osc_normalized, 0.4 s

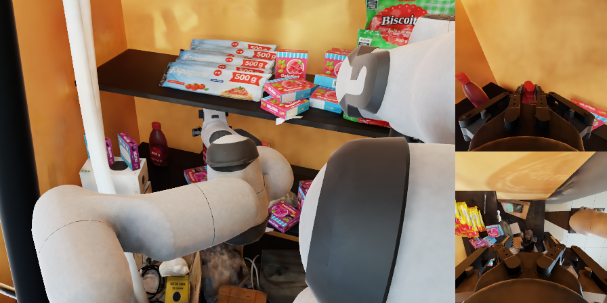R 332 -215 771, 0 0 -100, -100 0 0, 85. L 819 361 539, 80 46 -39, 49 -87 0, 24. Camera -328 -134 1264, 78 29 -55, 35 -94 0

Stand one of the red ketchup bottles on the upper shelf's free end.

[0.000, 0.000, 0.000, 0.000, 0.000, 0.000, -1.00, 0.000, -0.002, 0.017, 0.004, 0.001, 0.003, 0.76]
